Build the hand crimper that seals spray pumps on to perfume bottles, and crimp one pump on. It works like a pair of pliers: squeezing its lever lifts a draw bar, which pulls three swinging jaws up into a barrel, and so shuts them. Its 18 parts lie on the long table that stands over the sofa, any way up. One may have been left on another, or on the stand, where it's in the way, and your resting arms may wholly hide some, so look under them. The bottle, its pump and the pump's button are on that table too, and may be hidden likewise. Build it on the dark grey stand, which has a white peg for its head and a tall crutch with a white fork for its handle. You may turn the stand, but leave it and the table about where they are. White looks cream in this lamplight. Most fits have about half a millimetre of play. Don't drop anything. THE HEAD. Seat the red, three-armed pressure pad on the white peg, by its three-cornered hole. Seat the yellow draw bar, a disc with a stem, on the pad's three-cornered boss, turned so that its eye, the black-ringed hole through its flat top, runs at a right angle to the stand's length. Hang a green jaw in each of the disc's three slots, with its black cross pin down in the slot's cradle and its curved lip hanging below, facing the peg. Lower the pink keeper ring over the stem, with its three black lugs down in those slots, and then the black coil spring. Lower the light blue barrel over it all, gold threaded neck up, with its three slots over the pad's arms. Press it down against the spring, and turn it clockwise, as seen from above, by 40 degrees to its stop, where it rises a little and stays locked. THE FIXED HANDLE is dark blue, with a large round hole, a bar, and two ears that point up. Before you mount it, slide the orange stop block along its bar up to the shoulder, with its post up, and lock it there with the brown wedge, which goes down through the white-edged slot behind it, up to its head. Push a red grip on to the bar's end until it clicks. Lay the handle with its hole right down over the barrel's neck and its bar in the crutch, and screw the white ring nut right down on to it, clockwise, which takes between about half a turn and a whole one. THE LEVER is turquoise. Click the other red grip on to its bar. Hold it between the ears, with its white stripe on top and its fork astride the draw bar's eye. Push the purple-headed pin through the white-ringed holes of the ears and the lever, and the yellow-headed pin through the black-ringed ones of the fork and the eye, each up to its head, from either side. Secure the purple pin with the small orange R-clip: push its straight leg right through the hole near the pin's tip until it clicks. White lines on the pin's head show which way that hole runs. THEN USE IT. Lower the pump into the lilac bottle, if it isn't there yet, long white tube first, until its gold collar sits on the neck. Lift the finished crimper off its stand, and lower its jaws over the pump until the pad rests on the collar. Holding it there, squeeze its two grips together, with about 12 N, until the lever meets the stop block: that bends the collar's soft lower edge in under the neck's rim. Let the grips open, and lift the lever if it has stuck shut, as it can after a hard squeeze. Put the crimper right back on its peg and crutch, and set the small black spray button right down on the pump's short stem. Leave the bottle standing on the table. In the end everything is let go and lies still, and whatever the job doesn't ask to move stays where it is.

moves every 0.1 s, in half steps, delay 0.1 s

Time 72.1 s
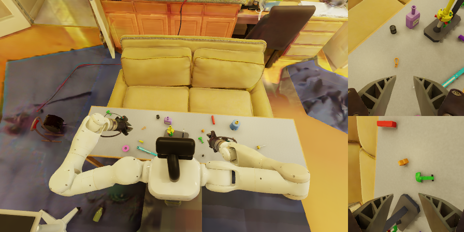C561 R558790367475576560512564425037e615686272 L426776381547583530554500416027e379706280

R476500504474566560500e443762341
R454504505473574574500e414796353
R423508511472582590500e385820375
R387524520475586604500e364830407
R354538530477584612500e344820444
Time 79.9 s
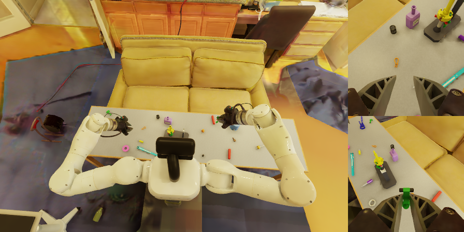C561 R569734371455580539566501576007e610671266 L426776381547583530554500416027e379706280

R535498480493506492493e489490485
R516498493e496498494
R504498502
hold
hold
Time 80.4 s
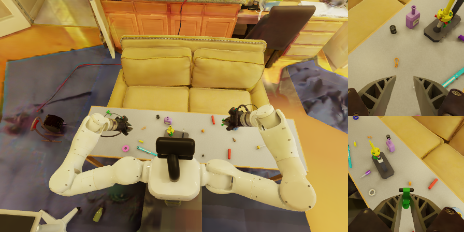C561 R573733369458583537567501574007e608670263 L426776381547583530554500416027e379706280

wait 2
R502530502
R502560500
R498544496
R496544496
R498560500
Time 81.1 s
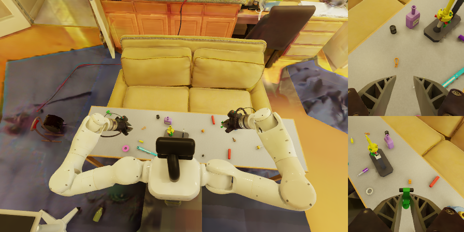C561 R574743369459583538568500573007e609671263 L426776381547583530554500416027e379706280

R496544496
R496538496
R498544500
R496548496
R498528496
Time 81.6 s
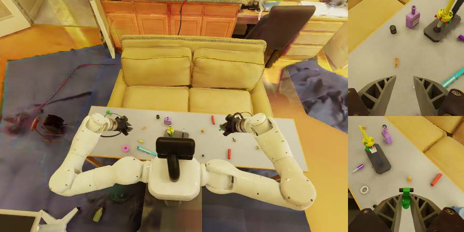C561 R573754369459583538568500573007e610673265 L426776381547583530554500416027e379706280

R498522496
R498522500
R496524498
R498520498
R498516498
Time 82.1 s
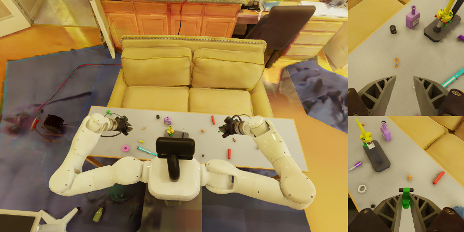C561 R573760369459583538568500574007e611674266 L426776381547583530554500416027e379706280

R498516498
R498516500
R496516498
R498510500
R498504498
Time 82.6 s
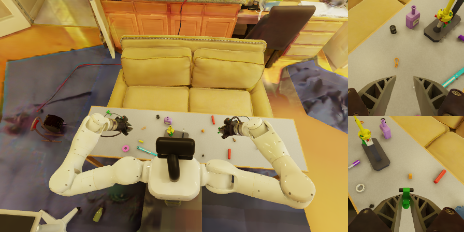C561 R573763369459583538568500574007e612675267 L426776381547583530554500416027e379706280

hold
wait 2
R504500502502500498493e498496498
R516498503502500494493e496490500
R534496506499500490493e492480507
R553492511501498484493e489468511
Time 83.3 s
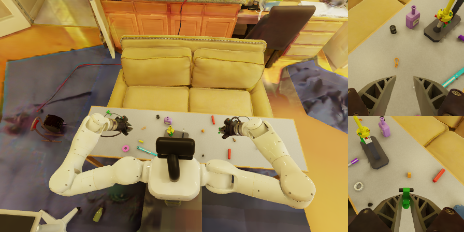C561 R575763369461584538568498574007e611673267 L426776381547583530554500416027e379706280

R565486514501496480493e485460517
R571480517500494476493e482452525
R576476525500492470493e476446536
R572470531498486466493e473444548
R561466538496480466493e470444560
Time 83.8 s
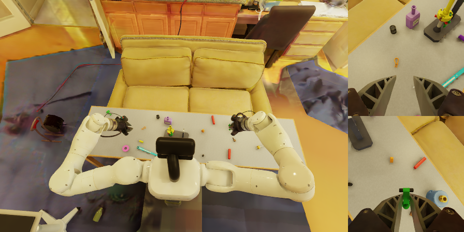C561 R593759374478590536561484578007e606662274 L426776381547583530554500416027e379706280

R545464549494474466493e465446573
R524468559494468464493e460450587
R499476570492462466493e456460597
R467488576488456471493e453472609
R439502582486452473493e450486618
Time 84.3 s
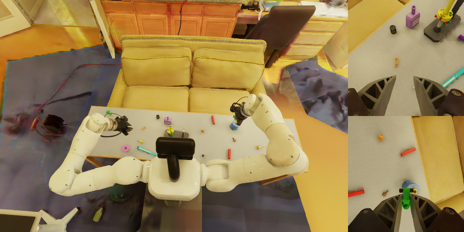C561 R599752388498596527529475592007e596651295 L426776381547583530554500416027e379706280

R409520580484448477493e446500620
R379540572483446485493e446516620
R356558562483444491493e444532618
R339572545482444495493e443546612
R327582524480446501493e443558604
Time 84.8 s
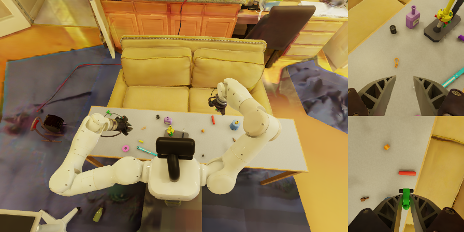C561 R571761406503599514479487597007e582653325 L426776381547583530554500416027e379706280

R320586506480450507493e444566594
R323584488481454511493e445572582
R330578473481458513493e449574570
R343570462483462515493e454574557
R357558455483468515493e459568545
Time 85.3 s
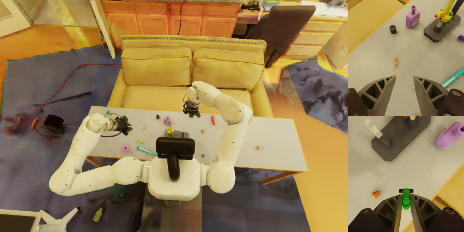C561 R523783403492600494437500578007e568671347 L426776381547583530554500416027e379706280

R379546456485476515493e464560534
R403534462489482513493e472548524
R434522470493486509493e481534515
R461512483496492506493e489520509
R485504493e496508502
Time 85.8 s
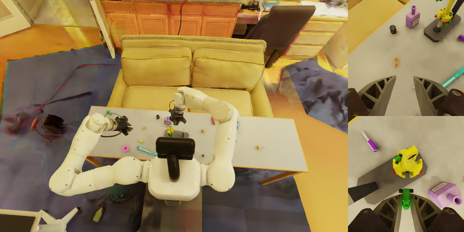C561 R502791394485598484426500568007e561682354 L426776381547583530554500416027e379706280

R496500500
hold
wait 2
R496510496
R494520494
R493522490
